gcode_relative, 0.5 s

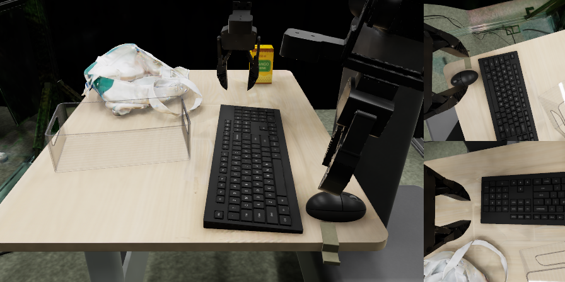R 303 -52 55, 0 0 -100, 100 -8 0, 49. L 199 391 73, 22 -5 -97, -33 -94 -3, 70. Camera 370 847 378, 0 -88 -47, -100 0 0

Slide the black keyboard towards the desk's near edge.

T1 G91 G1 X0.0 Y0.0 Z0.0 A0.0 B0.0 C0.0 S49.7
T2 G91 G1 X38.6 Y13.7 Z12.8 A2.2 B2.7 C-19.7 S55.3
